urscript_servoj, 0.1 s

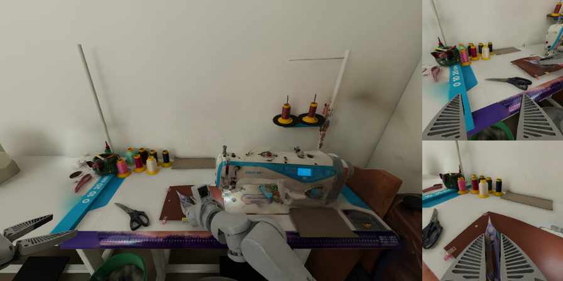R joints -72 -12 -37 -126 18 -54 -16, 378 118 55, 74 47 -48, 53 -85 0, 28. L joints 123 33 -55 -110 -35 17 -56, 230 489 109, 80 -37 -47, -42 -91 0, 119. Base. Camera -123 24 582, 89 0 -45, 0 -100 0
servoj([-1.2636, -0.2159, -0.6525, -2.1971, 0.3136, -0.9387, -0.2827]) # right
rq_move(195) # right
servoj([2.1443, 0.5812, -0.9666, -1.9164, -0.6118, 0.2955, -0.9696]) # left
rq_move(3) # left
set_base([0.000, 0.000, 0.0000])

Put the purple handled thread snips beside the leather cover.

servoj([-1.2390, -0.1941, -0.6700, -2.1633, 0.3086, -0.9372, -0.2821]) # right
rq_move(255) # right
rq_move(2) # left
